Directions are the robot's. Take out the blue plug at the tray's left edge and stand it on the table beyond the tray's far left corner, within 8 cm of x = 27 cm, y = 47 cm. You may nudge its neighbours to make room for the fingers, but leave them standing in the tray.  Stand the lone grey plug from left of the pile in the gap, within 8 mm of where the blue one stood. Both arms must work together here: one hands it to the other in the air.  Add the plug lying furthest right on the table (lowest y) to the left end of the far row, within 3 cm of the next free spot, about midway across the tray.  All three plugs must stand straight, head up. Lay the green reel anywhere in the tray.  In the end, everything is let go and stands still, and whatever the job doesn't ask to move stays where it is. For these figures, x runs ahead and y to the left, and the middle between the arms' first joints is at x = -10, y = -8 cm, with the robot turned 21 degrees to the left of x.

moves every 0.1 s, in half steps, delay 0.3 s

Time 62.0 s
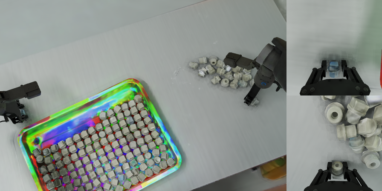C570 R591789354502600492565505576023e603679295 L398789346520596519541510409033e407682268

L498492500
L496486498
L492478497499498508500
L490474497496496518500
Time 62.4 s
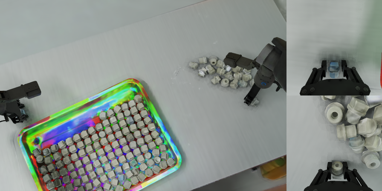C570 R591789354502600492565505576023e603679295 L399789346520596519541510409033e407681268

L498476500494496526500
L500482504491496529500
L502486504491498531500
L503486506493498533500
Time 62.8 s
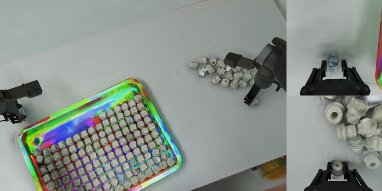C570 R591789354502600492565505576023e603679295 L397786344511598517542511410033e405676268

L504486504491498533500
L504486504491496533500e528502525
L503486506491496533500e534510525
L512492503491496529500
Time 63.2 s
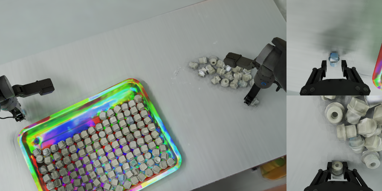C570 R591789354502600492565505576022e603679295 L397784344488599510542515411033e408672271

L510494503491496531500
L504492502491496533500
L502496502494498520500
L500500502497500506500
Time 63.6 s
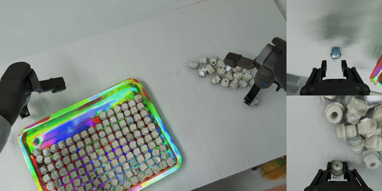C570 R591789354502600492565505576022e603679295 L397781345465594503541519411033e415673277

L492498499
L498500500
hold
hold
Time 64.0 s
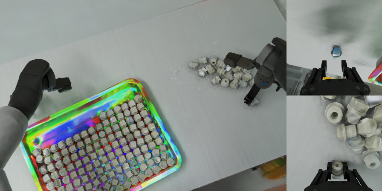C570 R591789354502600492565505576022e603679295 L398780345455589500541520411033e422674281

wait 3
L498506500498500498500
L498512500496502496500
L496514500497502494500
L498510500
L498510500498500496495
L502514500497502494495e502522496
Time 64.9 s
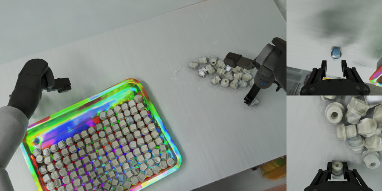C570 R591789354502600492565505576022e603679295 L397782345456590499540518410033e422675281

L500516498497500494500e502526496
L502514496499498494500
L498512500
L500514502
